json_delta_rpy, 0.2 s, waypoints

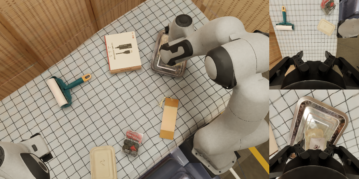R 464 -384 25, -1 0 -100, -46 -89 0, 85. L 325 373 312, 0 0 -100, -100 2 0, 85. Camera 121 96 1275, 23 -16 -96, -57 -82 0

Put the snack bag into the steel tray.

{"right": {"position": {"x": -1.1, "y": -0.1, "z": 38.7}, "rotation": {"roll": 0.1, "pitch": 0.0, "yaw": -0.2}}, "left": {"position": {"x": 0.2, "y": 0.2, "z": 0.1}}}
